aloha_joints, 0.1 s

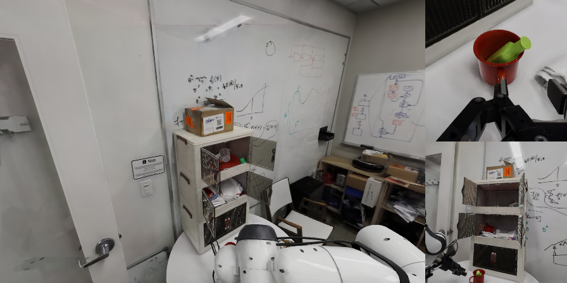R joints 59 87 -39 -97 -84 162 -1, 573 59 121, 65 -51 -56, -62 -79 0, 49. Camera -21 505 1105, 84 -44 -31, -47 -88 -2
[1.037, 1.527, -0.675, -1.698, -1.460, 2.834, -0.024, 0.57]

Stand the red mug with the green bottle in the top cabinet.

[1.029, 1.545, -0.669, -1.657, -1.519, 2.845, 0.000, 0.57]
